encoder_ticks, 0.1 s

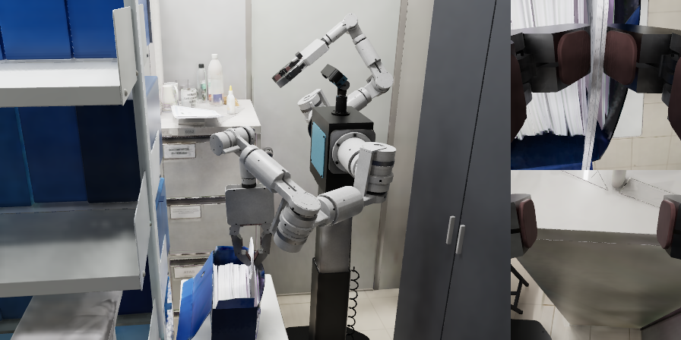R joints 149 77 67 84 -15 99 -27, 174 -513 760, 78 1 -63, 1 -100 0, 101. L joints -5 52 -16 -92 83 -111 -143, 382 371 298, -3 1 -100, -100 8 3, 15. Camera 517 1777 1149, -10 -93 -34, -99 10 0
3741,2923,2806,2998,1882,3171,1746,101,1986,2635,1863,1003,2993,785,427,15

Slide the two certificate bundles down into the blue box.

3742,2926,2808,3000,1885,3171,1748,101,2003,2631,1870,1004,3001,798,434,15
